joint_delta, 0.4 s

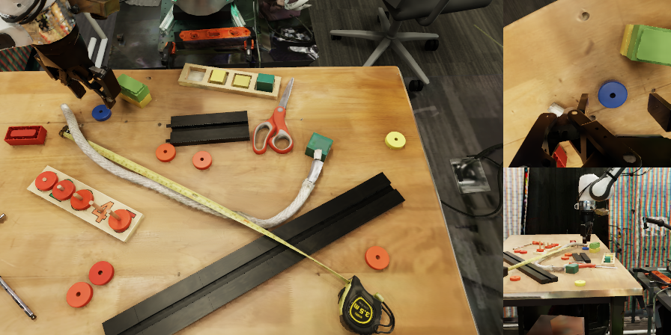R joints 0 5 -20 -137 4 142 0, 469 -172 44, 0 1 -100, 40 92 1, 63. Camera 892 125 541, -46 1 -89, 3 100 -1

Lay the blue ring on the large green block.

R497534504502515535485499
